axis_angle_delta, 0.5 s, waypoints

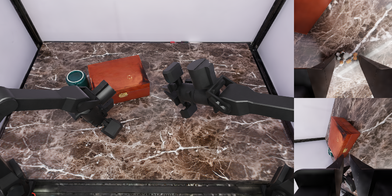R 307 -60 167, 55 62 -56, -37 -42 -83, 11. L 246 172 15, 19 -13 -97, -54 -84 0, 47. Camera -121 0 721, 58 1 -82, 2 -100 0

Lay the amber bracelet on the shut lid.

right position: 0.0 0.0 0.0; rotation: -0.57 0.37 0.74 0.1; gripper: 1.2
left position: 0.0 0.1 -0.1; gripper: 3.3
